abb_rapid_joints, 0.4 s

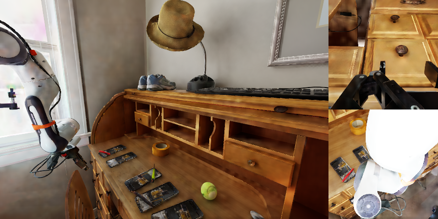R joints 10 36 6 -124 -113 163 137, 519 176 152, 46 -11 -88, 21 98 -1, 59. Camera 232 -642 638, 78 60 -19, 61 -79 0
MoveAbsJ [10.3,36.1,6.5,-124.4,-113.2,163.2,136.7], vmax, fine, tool0;
g_MoveTo 58.6;

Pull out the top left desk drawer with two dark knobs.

MoveAbsJ [10.1,46.8,8.3,-115.8,-121.9,158.2,144.9], vmax, fine, tool0;
g_MoveTo 58.0;
